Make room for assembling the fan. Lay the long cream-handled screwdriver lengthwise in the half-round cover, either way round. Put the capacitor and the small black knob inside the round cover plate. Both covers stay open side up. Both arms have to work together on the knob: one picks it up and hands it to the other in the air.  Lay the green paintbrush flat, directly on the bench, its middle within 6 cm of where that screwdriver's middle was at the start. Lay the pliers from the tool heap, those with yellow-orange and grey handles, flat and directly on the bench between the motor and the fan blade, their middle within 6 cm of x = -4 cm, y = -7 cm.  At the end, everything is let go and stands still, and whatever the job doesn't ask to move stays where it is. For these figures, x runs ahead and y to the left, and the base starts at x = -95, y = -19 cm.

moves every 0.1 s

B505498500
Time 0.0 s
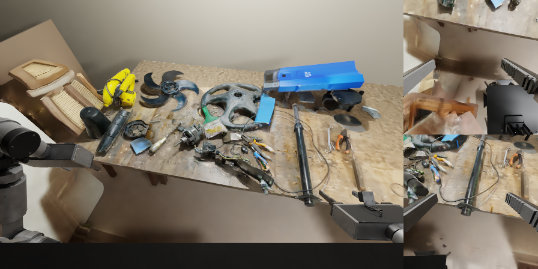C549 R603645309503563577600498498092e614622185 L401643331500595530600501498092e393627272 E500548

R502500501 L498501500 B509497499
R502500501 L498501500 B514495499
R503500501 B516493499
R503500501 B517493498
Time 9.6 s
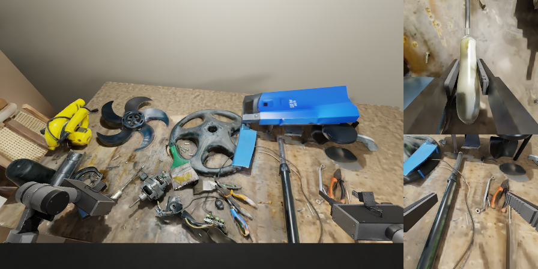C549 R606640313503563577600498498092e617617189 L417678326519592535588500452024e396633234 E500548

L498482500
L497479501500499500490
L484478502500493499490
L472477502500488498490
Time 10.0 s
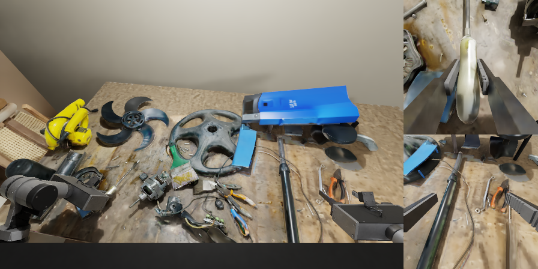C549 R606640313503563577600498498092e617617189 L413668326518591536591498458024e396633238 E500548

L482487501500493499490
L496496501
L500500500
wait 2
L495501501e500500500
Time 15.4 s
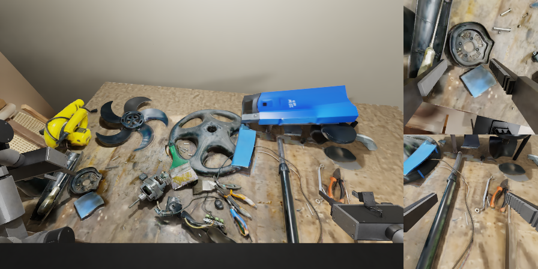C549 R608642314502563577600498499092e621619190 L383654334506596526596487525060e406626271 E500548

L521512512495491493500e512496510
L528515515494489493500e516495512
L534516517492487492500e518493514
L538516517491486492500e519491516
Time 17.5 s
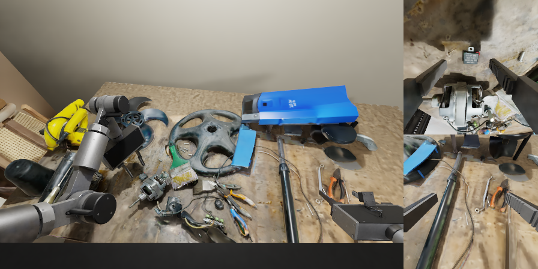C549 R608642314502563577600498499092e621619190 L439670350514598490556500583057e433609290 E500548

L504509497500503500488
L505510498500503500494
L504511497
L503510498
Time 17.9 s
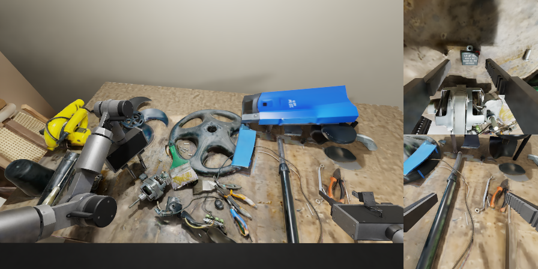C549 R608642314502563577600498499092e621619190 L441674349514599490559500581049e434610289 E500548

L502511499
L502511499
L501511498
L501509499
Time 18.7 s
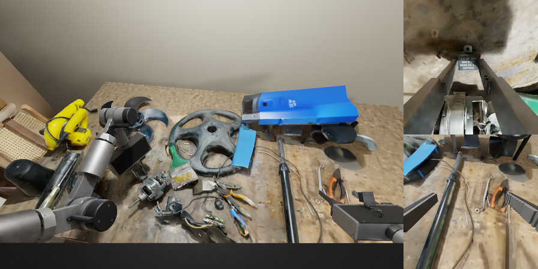C549 R608642314502563577600498499092e621619190 L442680349514598490560500580028e434611288 E500548

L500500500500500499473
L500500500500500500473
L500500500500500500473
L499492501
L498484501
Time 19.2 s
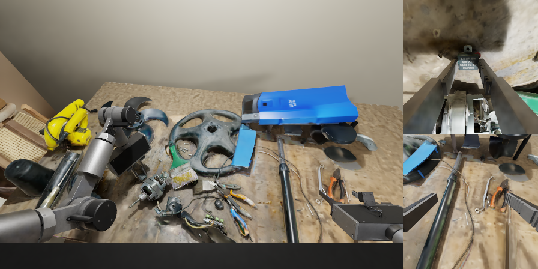C549 R608642314502563577600498499092e621619190 L442678348514598489560500580028e433611288 E500548

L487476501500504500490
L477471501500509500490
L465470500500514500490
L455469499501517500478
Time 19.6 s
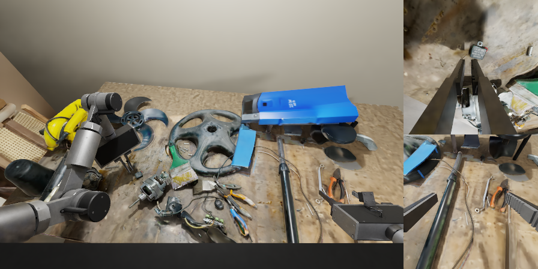C549 R608642314502563577600498499092e621619190 L430666348512598487572500569005e428609292 E500548

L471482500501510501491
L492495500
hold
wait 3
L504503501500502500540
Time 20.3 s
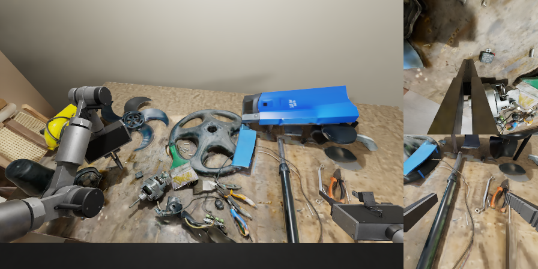C549 R608642314502563577600498499092e621619190 L425663349511599488576500565004e424608293 E500548

L508506502500503500540
L508506502500503500540
L507506502500503500528
L507505502500503500515
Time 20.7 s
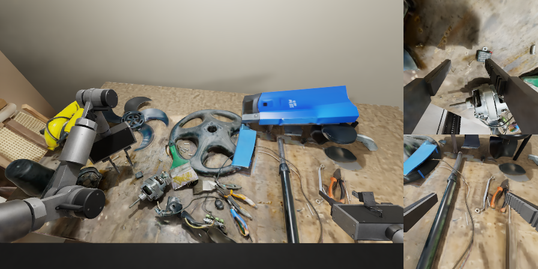C549 R608642314502563577600498499092e621619190 L428666349510599487579500561048e425608293 E500548

L507504502500503500500
L505503502
L504504501500502500500
L504504501
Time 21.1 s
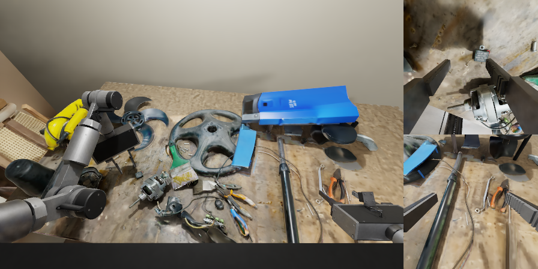C549 R608642314502563577600498499092e621619190 L430668350510599486581500559049e426608294 E500548

L504503501500502500500
L504503501
L504502501500501499500
L503502501
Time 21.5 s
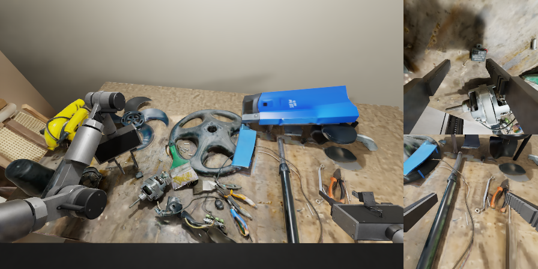C549 R608642314502563577600498499092e621619190 L432669350510599486582500557049e426607294 E500548

L503502501500501500500
L503502501
L503502501500501500500
L502501501
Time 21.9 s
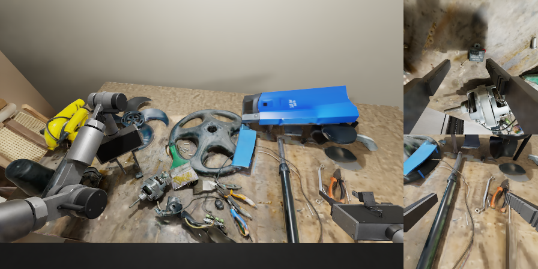C549 R608642314502563577600498499092e621619190 L433670350510599486583500556049e427607294 E500548

L501501500500501500500
L502502500
L502502501500501500500
L502501501
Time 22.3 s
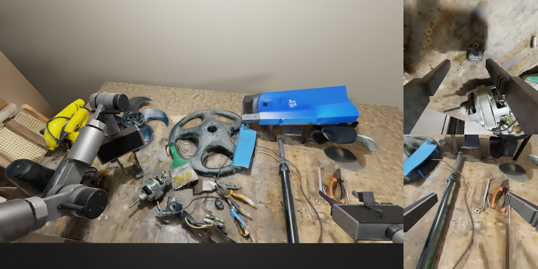C549 R608642314502563577600498499092e621619190 L434670350509599486583500555049e427607294 E500548

L502501501500501500500
L502501500
L502501500
L502502501500501500500
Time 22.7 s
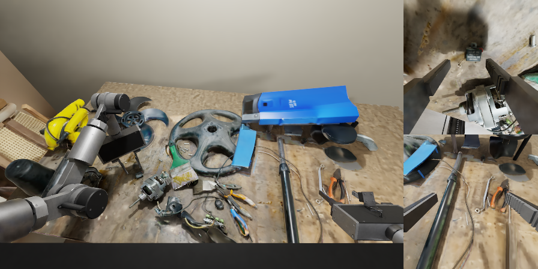C549 R608642314502563577600498499092e621619190 L435671351509599486584500554049e427607294 E500548

L502502501
hold
hold
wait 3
L503505501500503500500
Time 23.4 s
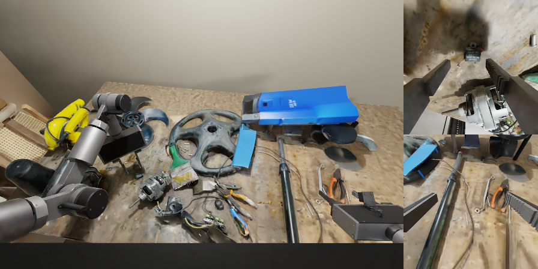C549 R608642314502563577600498499092e621619190 L435671351509599485585500553049e427607294 E500548

L505511502500505500500
L504513501500503500500
L503513500
L502513499
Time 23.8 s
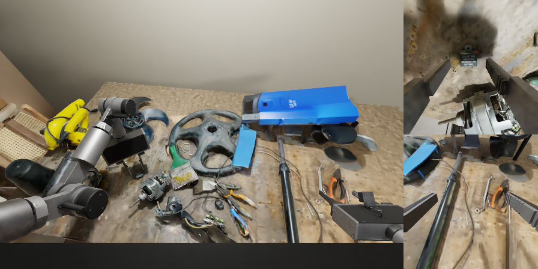C549 R608642314502563577600498499092e621619190 L437676352508599486587500550049e427607294 E500548

L502514498
L501512498
L501510498
L500505499500501500460
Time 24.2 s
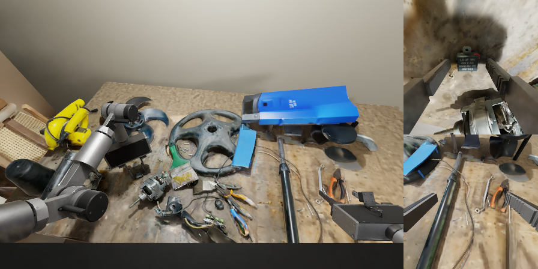C549 R608642314502563577600498499092e621619190 L438681351509599485587500550044e427608293 E500548

L500501500500501500460
L500500500500500500461
L500500500500500500473
L500500500500500500473
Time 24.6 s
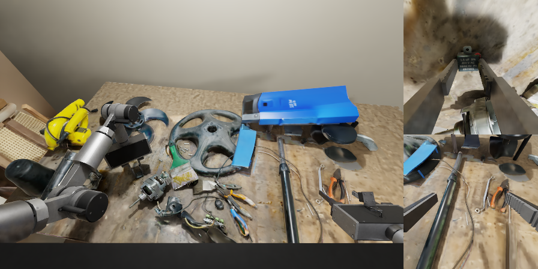C549 R608642314502563577600498499092e621619190 L438681351508599485587500549028e427608293 E500548

L500501500500500500473
L499492501
L498483503
L488477502500504500490
L478471501500508500490
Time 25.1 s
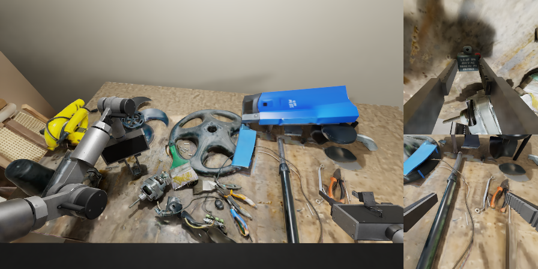C549 R608642314502563577600498499092e621619190 L436675351508599485589500546028e427606294 E500548

L464469499500513500490
L455469497500517500490
L474483497500510500490
L494497500
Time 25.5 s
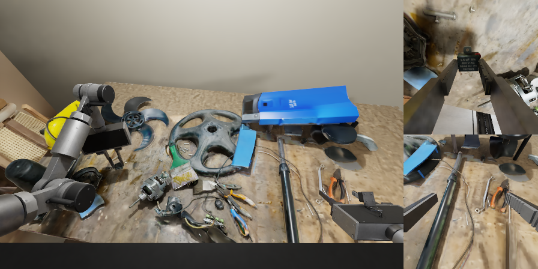C549 R608642314502563577600498499092e621619190 L421663351505599484596500529028e418605297 E500548

hold
hold
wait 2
L479506499499501500490e487502499
L432517496499504500490e459504497
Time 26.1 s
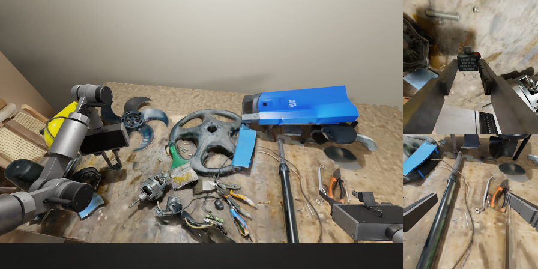C549 R608642314502563577600498499092e621619190 L415666351505598483597499526028e414605296 E500548

L396521491500505501490e438505492
L412514490501503501490e448502491
L460504495e477500496
L493501499
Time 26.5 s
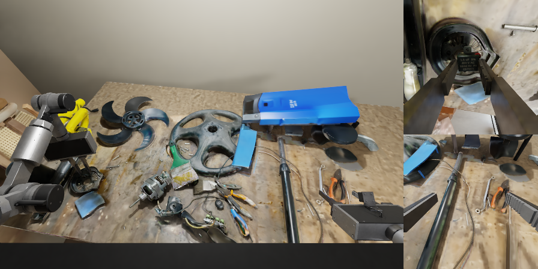C549 R608642314502563577600498499092e621619190 L387670347504599484597500523028e398607294 E500548

hold
hold
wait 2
L500505500
L500510500
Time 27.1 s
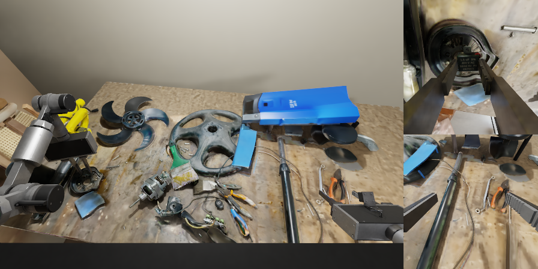C549 R608642314502563577600498499092e621619190 L387672348504599484597500523028e398607294 E500548

L500512500
L500512500
L501511500
L501511500
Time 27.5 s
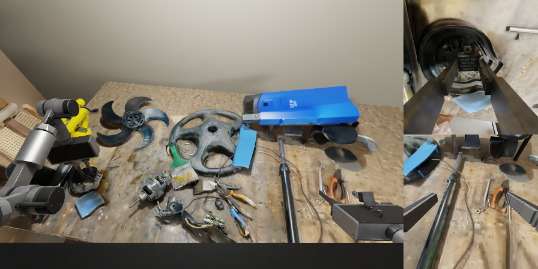C549 R608642314502563577600498499092e621619190 L387677348504599484597500523028e398608293 E500548

L501510500
L500508500
L500504500499500500514
L500501500499500500511
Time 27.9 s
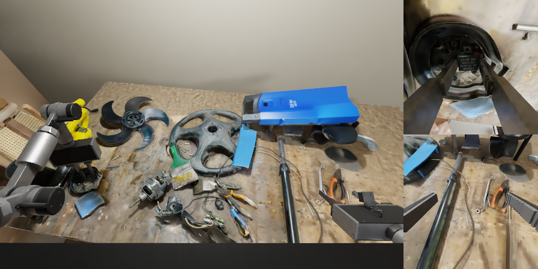C549 R608642314502563577600498499092e621619190 L387680347504598483597500523030e398608293 E500548

L500500501500500500508
hold
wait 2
L500494500
L500488500
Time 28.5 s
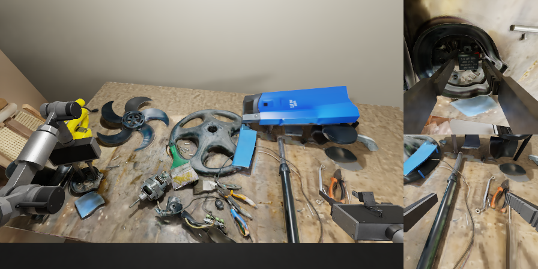C549 R608642314502563577600498499092e621619190 L387678348504598483597500523039e398607293 E500548

L501483501501500500536
L503480502501500500536
L516478504506498499526
L528477507511496497513
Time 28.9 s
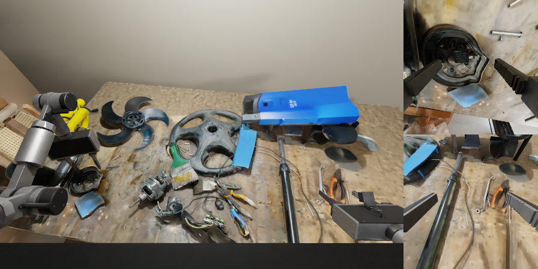C549 R608642314502563577600498499092e621619190 L392668350505599490597497524074e400609293 E500548

L518489504507498498500
L504499500
hold
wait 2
L504501502e502501500
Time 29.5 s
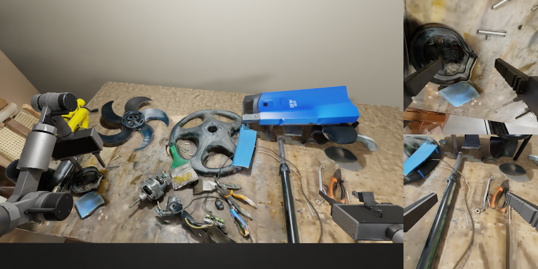C549 R608642314502563577600498499092e621619190 L395667350507600494597495525075e404611291 E500548

L517505508502499502500e509503499
L532508516505497504500e517507496
L550511521508497505500e525509494
L565509524511497504500e529509493
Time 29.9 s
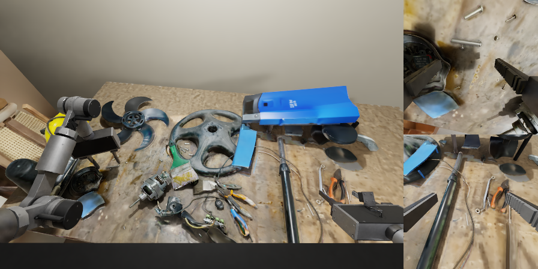C549 R608642314502563577600498499092e621619190 L412670358501600503595498530075e411613289 E500548

L579505525513497501500e532509492
L591500523515497497500e535507491
L597493518515498494500e535506489
L593487511513498493500e532503491
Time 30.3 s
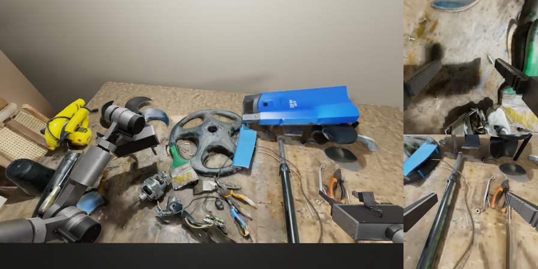C549 R608642314502563577600498499092e621619190 L450669367505597525593487534075e425616286 E500548

L585484507512498491500e528502491
L564485503509499492500e521502492
L539490500505500495500e513501495
L515496499e504500498
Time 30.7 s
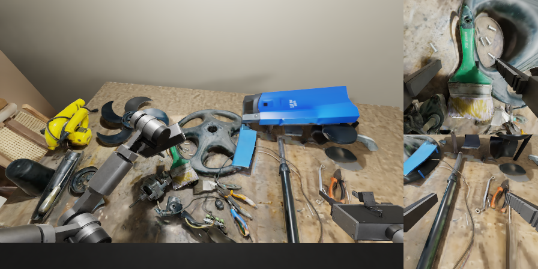C549 R608642314502563577600498499092e621619190 L474663368513593535591475532075e433617283 E500548

L503499500
hold
hold
hold
L500505502500500499469
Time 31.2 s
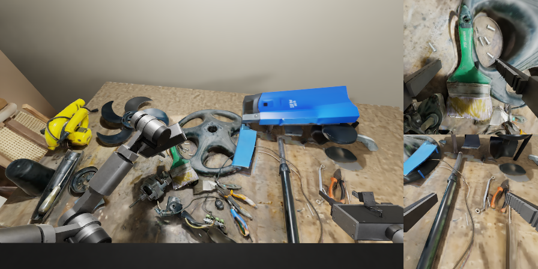C549 R608642314502563577600498499092e621619190 L474663368513593535591474532075e433617283 E500548

L499510504500500497469
L499512504500500497479
L500512504500500498492
L501512504
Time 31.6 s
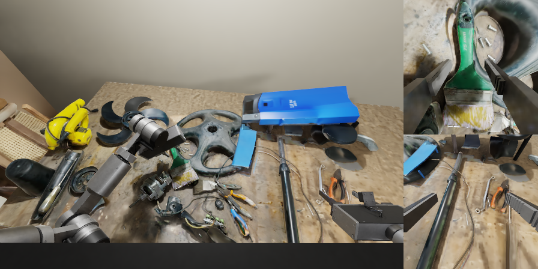C549 R608642314502563577600498499092e621619190 L474668370517592536590471532046e432617282 E500548

L501511504
L502511505
L502511505
L502509504
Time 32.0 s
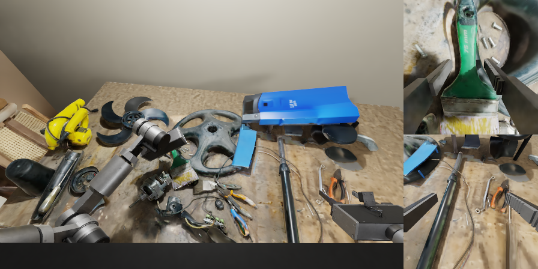C549 R608642314502563577600498499092e621619190 L474673372517592535590471532045e431617283 E500548

L502508503
L501504501500500500460
L500501500500500500460
L500500500500500500466
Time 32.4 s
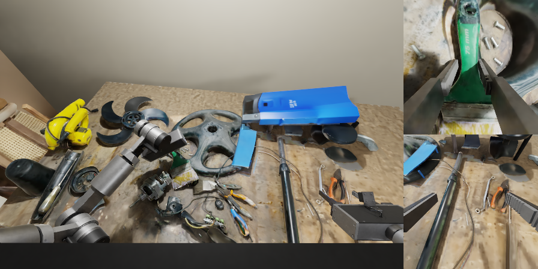C549 R608642314502563577600498499092e621619190 L474675372517592535590471532028e432617283 E500548

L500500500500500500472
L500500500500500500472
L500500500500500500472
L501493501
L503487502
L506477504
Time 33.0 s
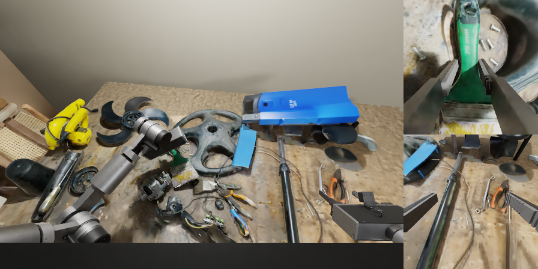C549 R608642314502563577600498499092e621619190 L475671373516592535590472532028e432615284 E500548

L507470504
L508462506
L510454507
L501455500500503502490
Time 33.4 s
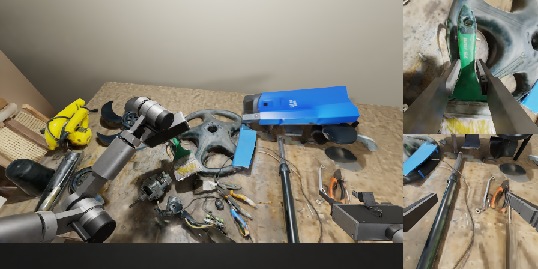C549 R608642314502563577600498499092e621619190 L478654375516592535591472531016e435609290 E500548

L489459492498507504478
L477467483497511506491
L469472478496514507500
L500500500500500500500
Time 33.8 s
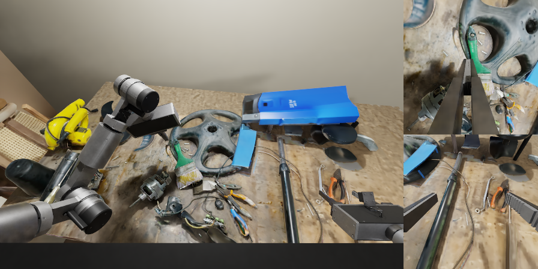C549 R608642314502563577600498499092e621619190 L470642369514594530596479521000e433606294 E500548

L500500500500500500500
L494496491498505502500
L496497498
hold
